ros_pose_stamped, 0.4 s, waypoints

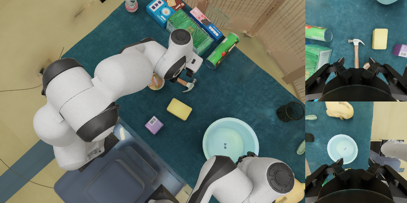R 331 -256 317, -2 1 -100, -100 0 2, 85. L 516 156 130, 2 -12 -99, -97 -23 1, 85. Camera 174 -7 1238, 14 14 -98, 71 -71 0
right_pose: {position: {x: 0.3308, y: -0.2560, z: 0.3171}, orientation: {x: 0.707, y: -0.708, z: -0.009, w: 0.004}}
right_gripper: {position: 0.0849}
left_pose: {position: {x: 0.5155, y: 0.1564, z: 0.1299}, orientation: {x: 0.783, y: -0.619, z: 0.044, w: 0.039}}
left_gripper: {position: 0.0847}

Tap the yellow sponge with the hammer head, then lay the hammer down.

left_pose: {position: {x: 0.5149, y: 0.1568, z: 0.1325}, orientation: {x: 0.783, y: -0.619, z: 0.048, w: 0.037}}
left_gripper: {position: 0.0850}
